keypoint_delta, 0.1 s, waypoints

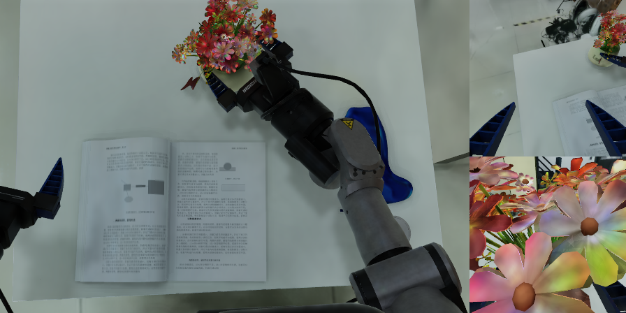R -11 971 383, -65 22 73, 74 0 67, 102. L -317 808 148, 17 58 80, 98 0 -21, 102. Camera 1043, 0 98 19, 100 0 0

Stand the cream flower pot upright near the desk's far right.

R497503504530497528470498473
